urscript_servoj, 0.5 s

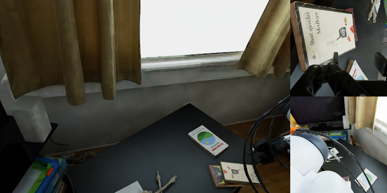R joints -50 79 -6 -82 47 106 -64, 353 -265 94, 17 82 -55, 36 46 81, 62. Camera 24 450 862, 73 -32 -60, -35 -93 6
servoj([-0.8755, 1.3790, -0.1000, -1.4372, 0.8269, 1.8499, -1.1256])
rq_move(75)

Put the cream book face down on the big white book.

servoj([-0.9828, 1.4887, -0.0987, -1.2248, 0.5517, 1.6919, -1.1915])
rq_move(74)
